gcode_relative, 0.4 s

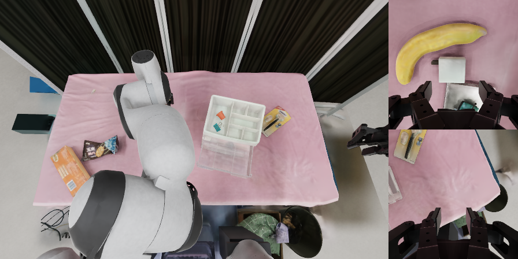R 364 -513 350, 0 1 -100, -47 -88 -1, 35. L 637 131 87, -1 0 -100, 17 -99 0, 66. Camera 229 -31 839, 36 0 -93, 0 -100 0

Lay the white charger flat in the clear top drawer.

T1 G91 G1 X0.0 Y0.0 Z0.0 A0.0 B0.0 C0.0 S35.5
T2 G91 G1 X-1.0 Y1.7 Z-33.9 A0.0 B0.0 C0.0 S65.6
